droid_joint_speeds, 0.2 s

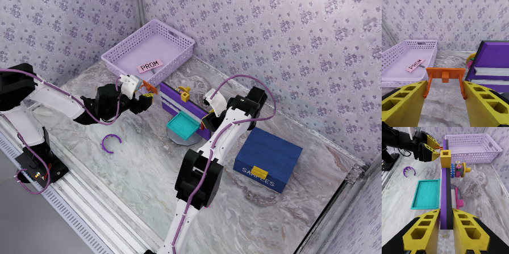R joints 11 129 122 -71 -51 -74, 443 -89 177, -1 78 -62, 100 0 -1, 18. L joints -29 90 32 39 -28 -9, 400 181 133, 96 3 -28, 3 -100 0, 58. Camera -68 -481 1057, 42 38 -82, 67 -74 -1

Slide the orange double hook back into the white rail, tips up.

[0.00, 0.00, 0.00, 0.00, 0.00, 0.00, 0.81, -0.05, 0.04, 0.03, 0.00, -0.05, -0.02, 0.81]
